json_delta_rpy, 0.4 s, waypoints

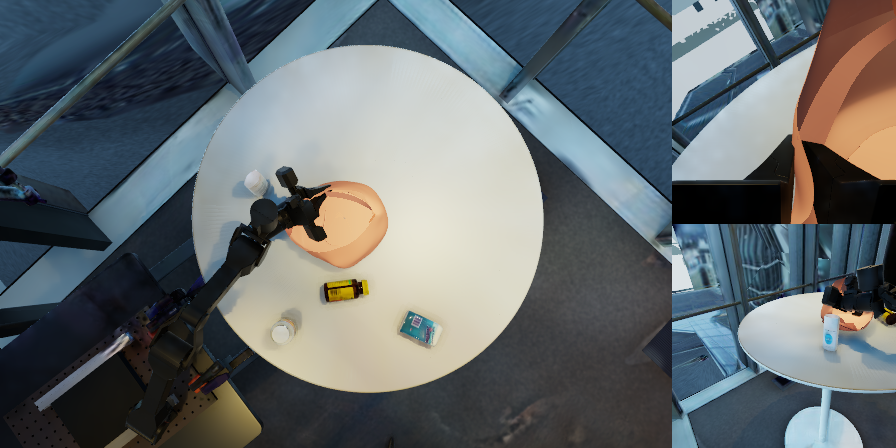R 678 101 102, 96 -16 -24, -25 -85 -45, 3. Camera 554 -73 1185, 7 9 -99, 72 -70 -1

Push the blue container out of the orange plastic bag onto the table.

{"arm": {"position": {"x": 0.0, "y": 0.0, "z": -2.1}, "rotation": {"roll": -0.3, "pitch": 0.0, "yaw": 0.3}, "grip": 0.37}}
